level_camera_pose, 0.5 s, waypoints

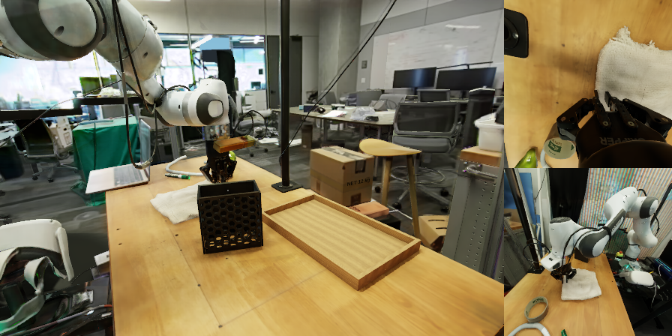R -123 334 817, -2 100 -2, -75 -2 -66, 21. Camera 356, -2 31 95, 100 5 0
R469583454498600498425498434021

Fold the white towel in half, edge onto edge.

R469584455500600500424500435000
